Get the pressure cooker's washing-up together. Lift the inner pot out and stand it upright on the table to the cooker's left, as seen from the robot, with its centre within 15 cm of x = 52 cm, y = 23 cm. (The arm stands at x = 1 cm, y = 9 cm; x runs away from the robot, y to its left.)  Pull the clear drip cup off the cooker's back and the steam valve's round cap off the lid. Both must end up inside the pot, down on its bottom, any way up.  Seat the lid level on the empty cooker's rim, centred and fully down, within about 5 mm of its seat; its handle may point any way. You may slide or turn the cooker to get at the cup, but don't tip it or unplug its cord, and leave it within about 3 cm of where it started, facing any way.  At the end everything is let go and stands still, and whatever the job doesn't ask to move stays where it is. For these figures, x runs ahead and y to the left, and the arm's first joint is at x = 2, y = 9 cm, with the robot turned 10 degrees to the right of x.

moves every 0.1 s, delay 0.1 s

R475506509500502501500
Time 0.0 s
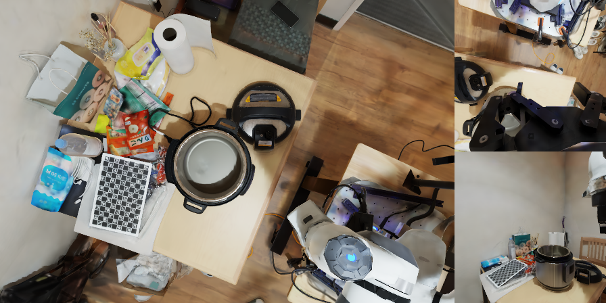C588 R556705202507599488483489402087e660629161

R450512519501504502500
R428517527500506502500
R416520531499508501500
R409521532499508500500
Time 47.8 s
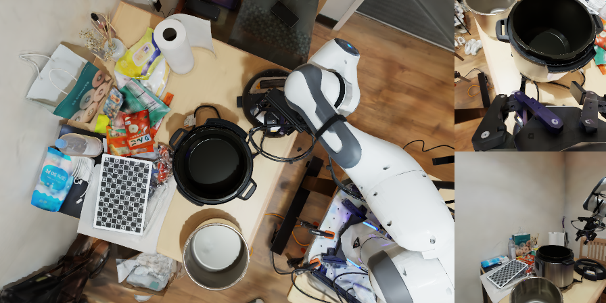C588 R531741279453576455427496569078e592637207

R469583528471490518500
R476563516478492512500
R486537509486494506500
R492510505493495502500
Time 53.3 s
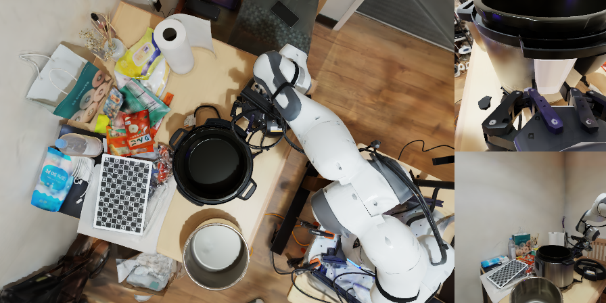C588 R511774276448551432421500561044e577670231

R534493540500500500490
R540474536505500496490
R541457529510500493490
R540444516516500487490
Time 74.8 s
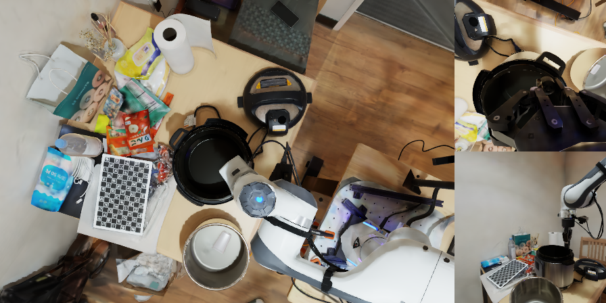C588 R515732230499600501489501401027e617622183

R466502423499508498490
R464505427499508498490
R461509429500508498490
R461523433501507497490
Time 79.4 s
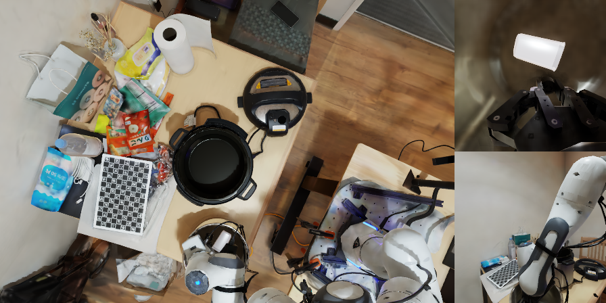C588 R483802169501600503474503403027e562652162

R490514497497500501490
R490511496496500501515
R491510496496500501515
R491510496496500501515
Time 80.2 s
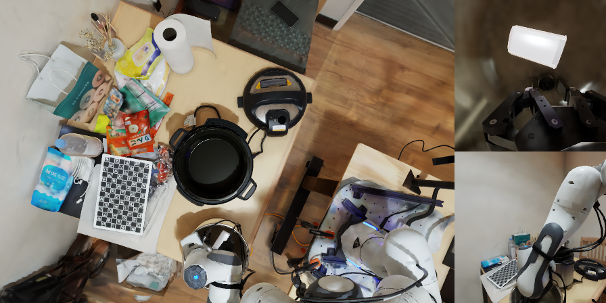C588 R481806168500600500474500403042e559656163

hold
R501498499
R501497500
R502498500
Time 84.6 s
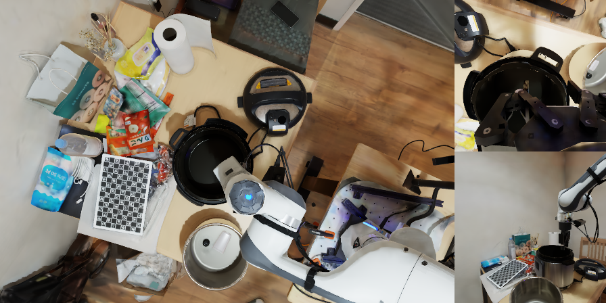C588 R514737233500600498486498401069e611623183

R537498584503494500500
R535499586503494499500
R532499588503495499500
R529500590503495499500
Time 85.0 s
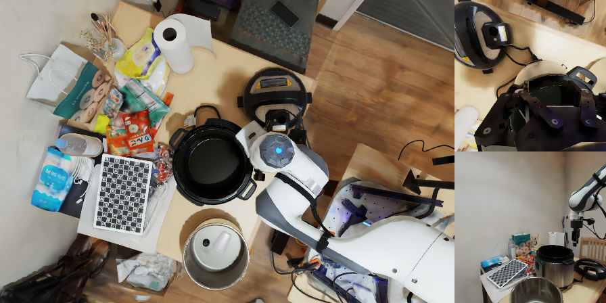C588 R529737256499600498491498400069e612623186

R528501592503495498500
R528504592503495498500
R529507592503495497500
R528521588502495496500
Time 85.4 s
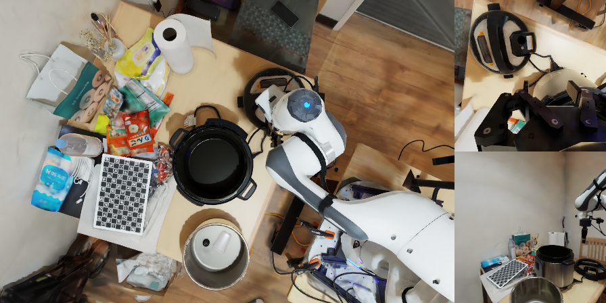C588 R540737279496600499495498400069e606625191

R526534583502495496500
R523550576501496495500e446539546
R520561571501496495500e449544551
R510575555502497496500
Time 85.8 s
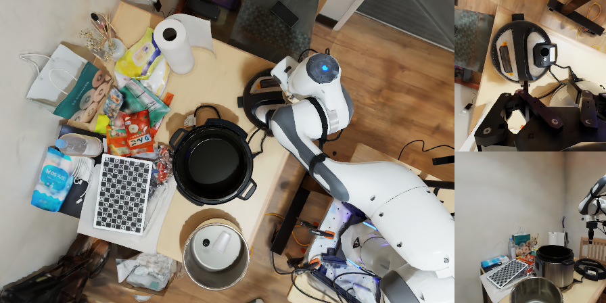C588 R551745299497600499499499400069e595631199

R502585540502497497500
R495565526502498497500
R492541518
R490517516
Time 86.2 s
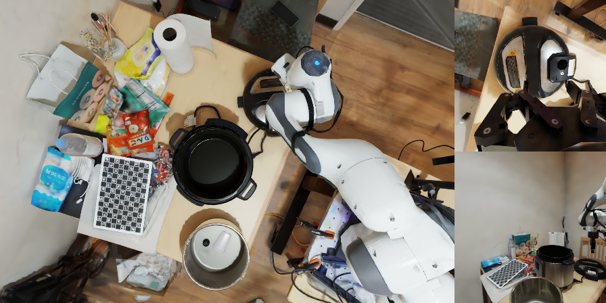C588 R555767307500600499500499400069e586641209

R490502515
R492498514
R494499512
R496502509
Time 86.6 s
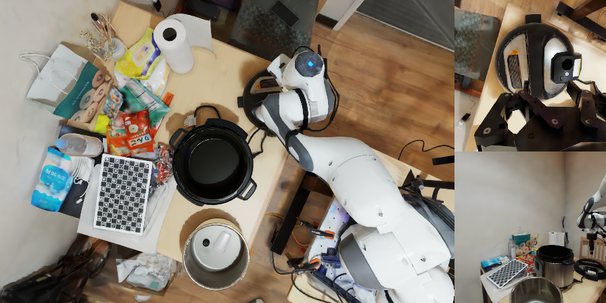C588 R554768309501600500501500400069e583643210

R498504506
R499505503
R500504501
R500502500
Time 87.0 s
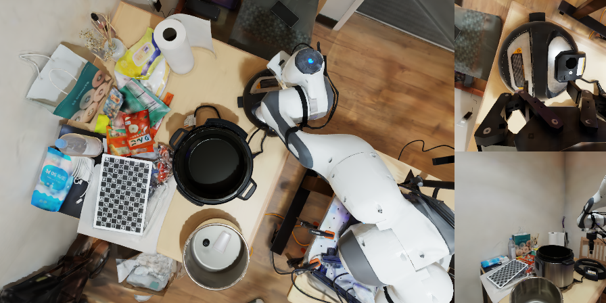C588 R553769311500600501501501400069e583644212

hold
R500498499
R500498498
R500498498
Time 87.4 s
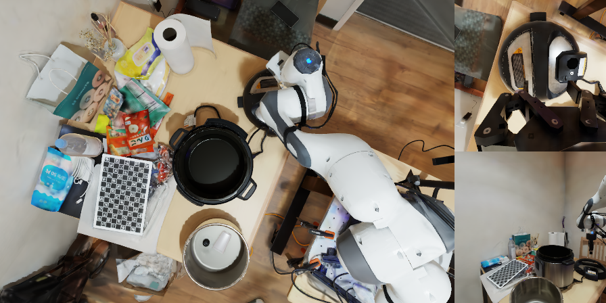C588 R553769312501600501501501400069e583645212

R501499498
R501498498
R501498498
R501498498
R501498499
R501498499
R501498499
R501498499
R501498499
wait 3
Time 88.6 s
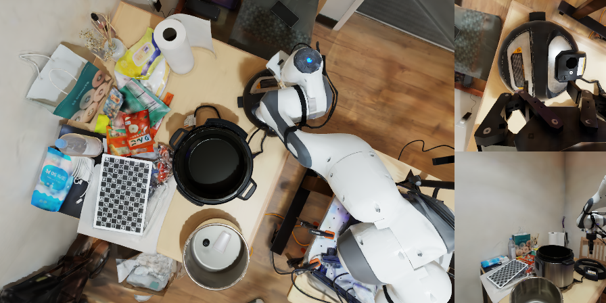C588 R553769311500600500501500400069e583644212

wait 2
R502517500500499500492
R503534501500498500492
R504548504500497500494
R503558508501497500500
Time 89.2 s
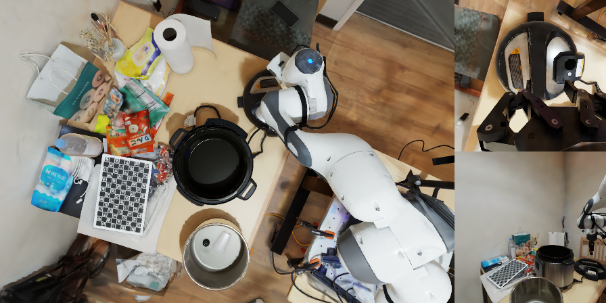C588 R554772310500600499502499400061e582645213

R501557510502498500500
R499553510
R496539511
R494528511
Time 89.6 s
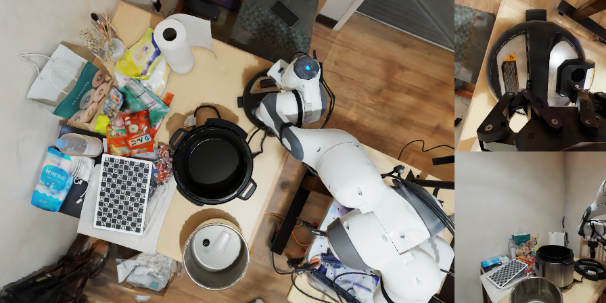C588 R556786309500600498504498400061e580651217

R493519512
R493514512
R493511511
R494510511
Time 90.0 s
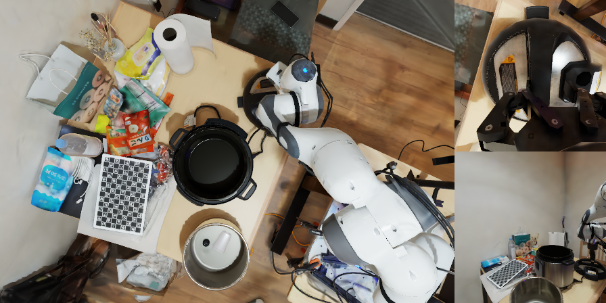C588 R556790310500600498504498400061e578654219

R494509510
R494509510
R494510510502499500460
R496509508502499500460
R497507506501500500460
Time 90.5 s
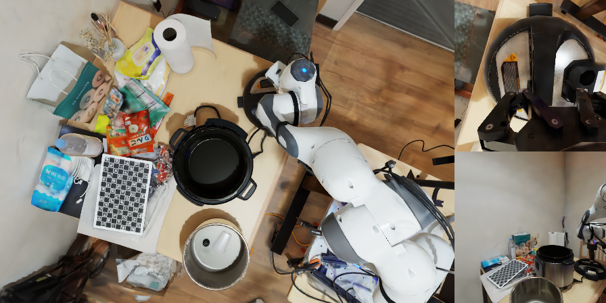C588 R555791311500600499504499400054e578655220

R499504504501500500460
R499501502500500500460
R500500497499500500470
R500500497499500500470
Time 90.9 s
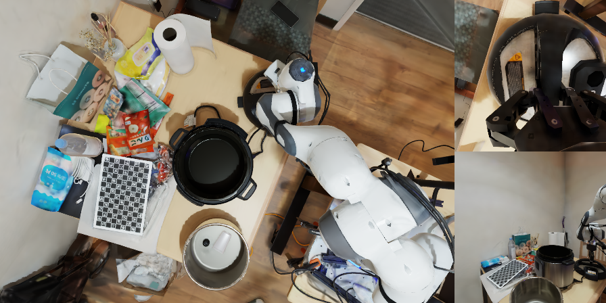C588 R554792313500600501505501400030e577656221

R500500497499500500470
R500500497
R500500497
R500500497
R500500497
R500500497
R500500497
R500500497
R500500497
R500500497
R500500497
R500500497
R500500497
R500490497
R500480497
R500457497499506500490
R500434497499511500490
R499407497499520500490
R497386495500526501490
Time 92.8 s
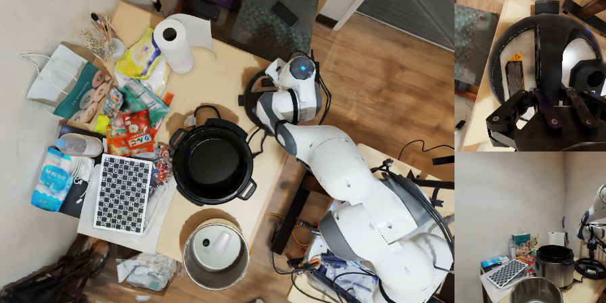C588 R555789314501600500500500400030e578655219

R495376492500533502490
R496374489500538502490
R499379486499540502490
R503385486498541501490
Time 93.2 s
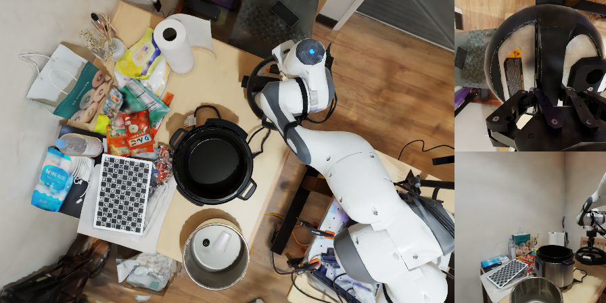C588 R553760316501600502469502405030e582644211

R499397479498542500490
R493406474499543500490e534468471
R479422459499545499490e532471469
R467434447499546499490
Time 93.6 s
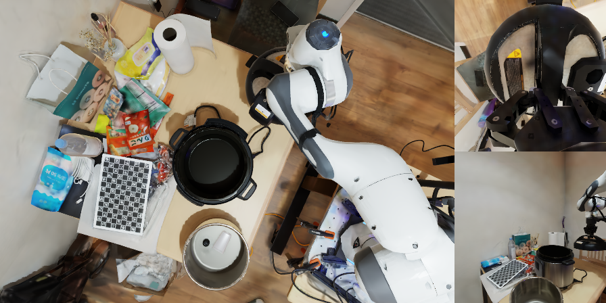C588 R550734313500600501433501425030e589636203

R460447438499546499490
R457457435499546499490
R458469433499547500490
R461480433499547500490
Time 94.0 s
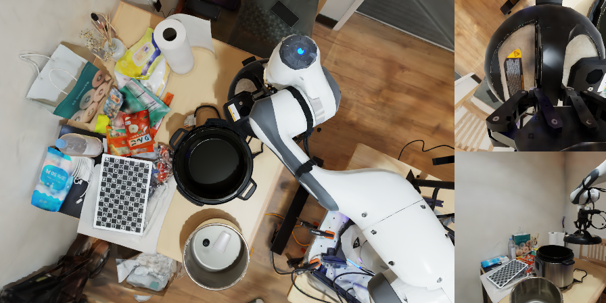C588 R533722298500600501407500462030e592631196

R464486434499548500490
R465488435499547500490
R463488436500547500490
R462488438501547500490
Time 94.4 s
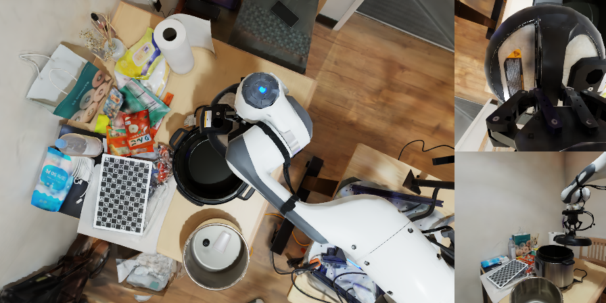C588 R517723279501600500400501508030e591630189

R461488440501547500490
R461489442501546501490
R466493450501542501490
R470497458501538501490
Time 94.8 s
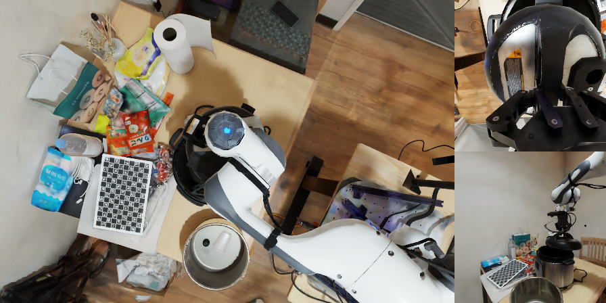C588 R502724261501600499414502551030e589630184

R474502465501536501490
R475505469501534501490
R483500480501525501490
R491494489500515501490
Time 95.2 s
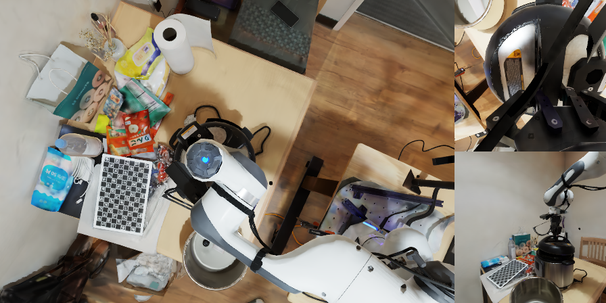C588 R492728249502600500435501576030e586631181

R497487497500509502490
R501483499499506502490
R501482498499505502490
R502482498499504502490
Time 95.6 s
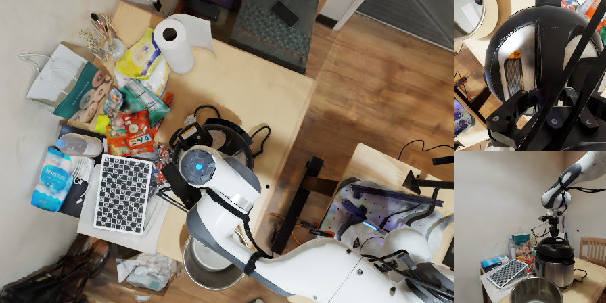C588 R491730248502600501441501581030e584632180

R502483497499503502490
R503485496
R504490495
R504495496
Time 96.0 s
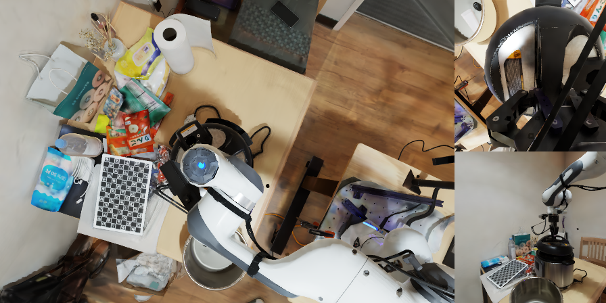C588 R490726248500600501444499583030e585631180

R503500498
R503504499
R502505500
R502504501
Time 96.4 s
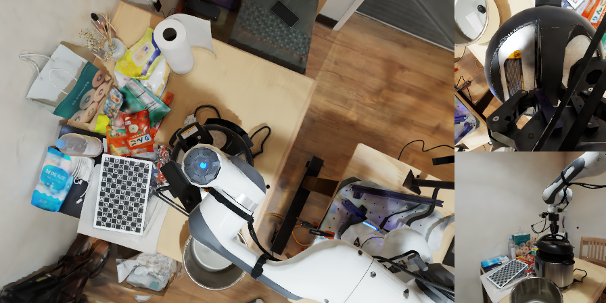C588 R491725247500600499444500583030e587631180

R501503502
R500502503
R500501504
R499500503
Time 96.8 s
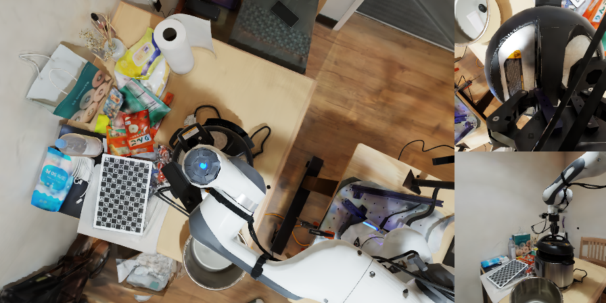C588 R491726247500600499444501583030e587631180

R499500503
R498500502
R498500502
R498500502
R498501501
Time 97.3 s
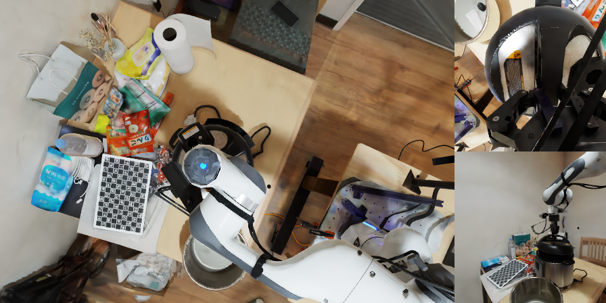C588 R491726247500600500444501583030e587631180

hold
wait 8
R499503499502500498490
R498507498505500495490
R497510497507499494490
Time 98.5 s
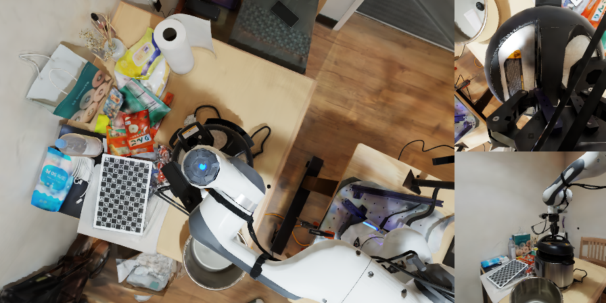C588 R491726247501600501444500583030e586631180

R496513497508499493490
R496513499506500495490
R497513501504500497490
R499512504
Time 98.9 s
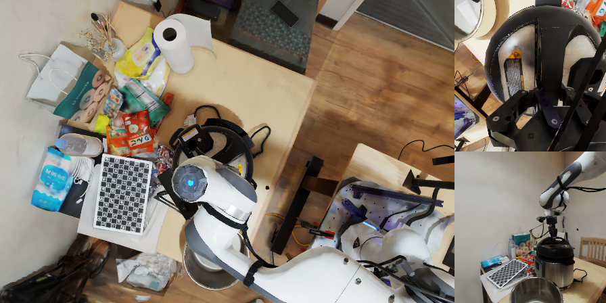C588 R490730245506600507444498583030e584632178

R501511505
R502511504
R502513504
R503515503
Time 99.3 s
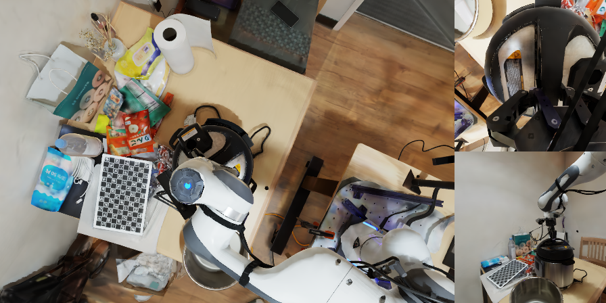C588 R489733246507599509444497583030e582633177

R503516502
R503513501
R502509500
R502505499
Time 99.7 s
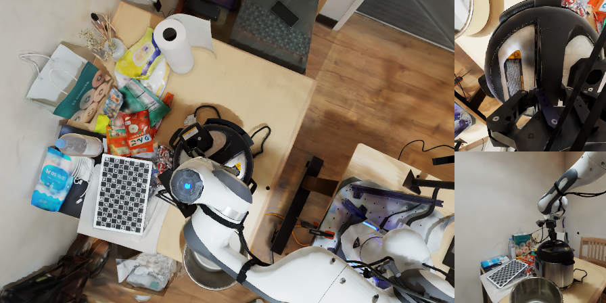C588 R490736247508599510444496582030e580634177

R502504499
R502504499498500500531
R502504499498500500531
R502504499498500500532
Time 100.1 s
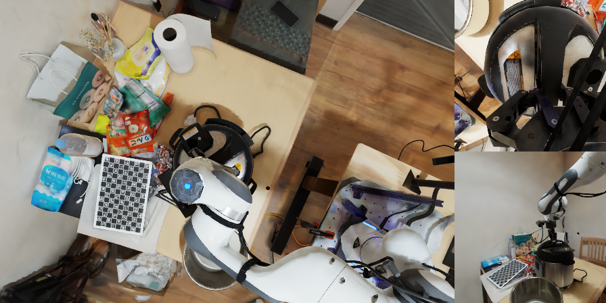C588 R489736247508599510444496582033e580634177

R503506498497500500524
R504507497497500500515
R504507496498499499505
R504507496
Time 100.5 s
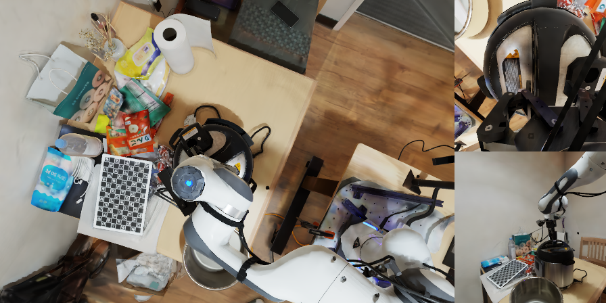C588 R489736248507599509444496583062e580634177

R503506496
R502504497
hold
hold
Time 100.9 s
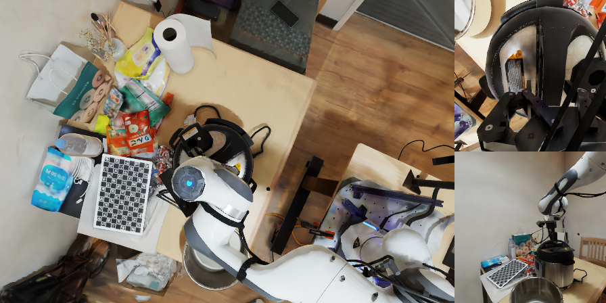C588 R490737246508599508444497582061e580634177

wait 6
R500485501
R499470501
R500450500498500502500
R501435501496500503500
R504425501494500504500
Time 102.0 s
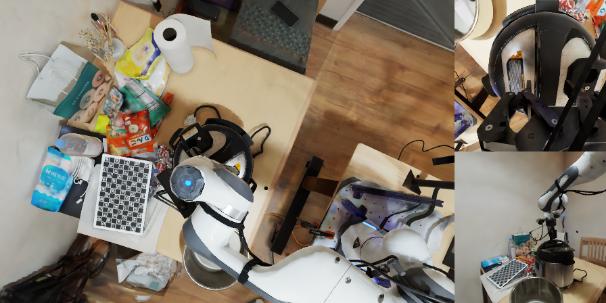C588 R489731246506600507443498582061e582633178

R505421502493500505500
R505443501495500504500
R504467500497500502500
R502489499
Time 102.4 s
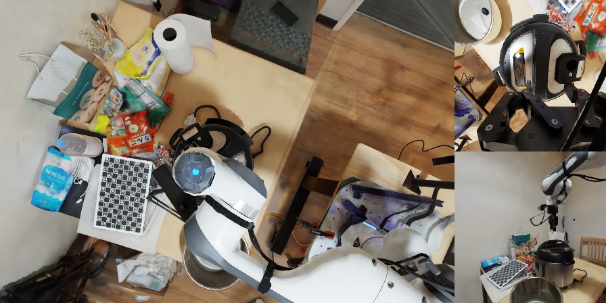C588 R489710247500600501443499582061e589629180

hold
R500503500
R500503500
R499502500
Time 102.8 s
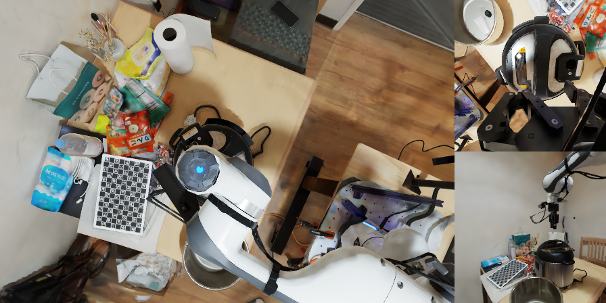C588 R490709246499600500443500582061e591629181

hold
R499499501
R499498501
R500498501
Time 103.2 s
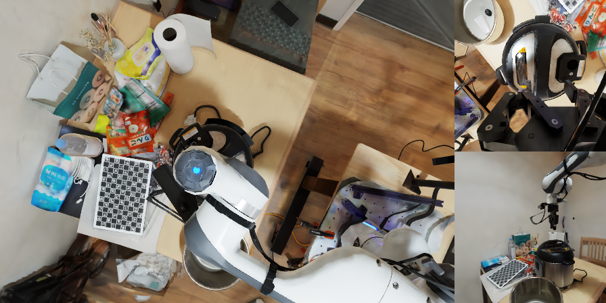C588 R490709246500600500443500582061e590629180

hold
hold
hold
hold
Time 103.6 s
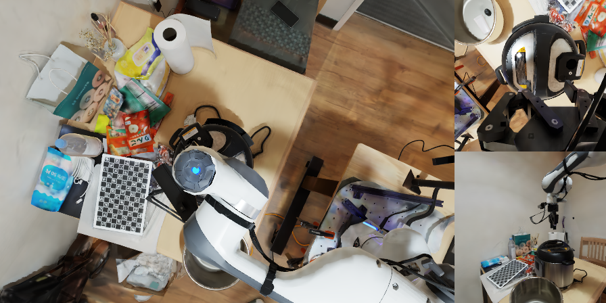C588 R490709246501600500443500582061e590629180

hold
hold
hold
hold
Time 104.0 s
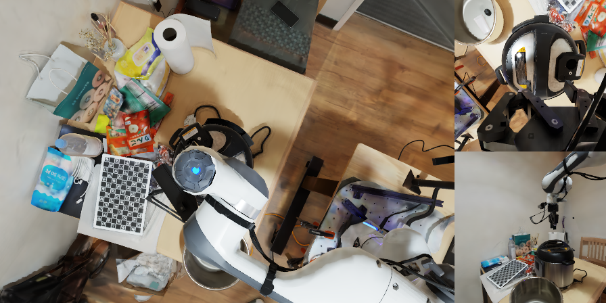C588 R490709246501600500443500582061e590629180

hold
hold
hold
hold
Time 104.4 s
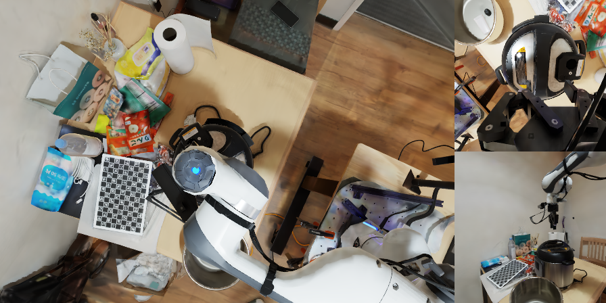C588 R490709246501600500443500582061e590629180

hold
hold
hold
hold
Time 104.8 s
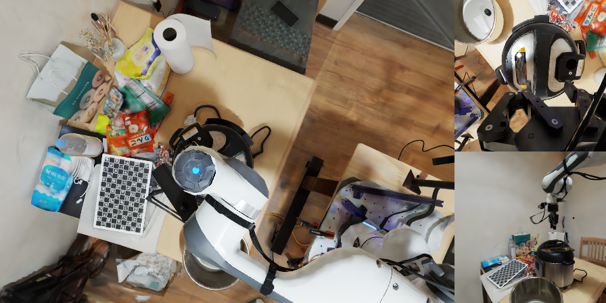C588 R490709246501600500443500582061e590629180

done
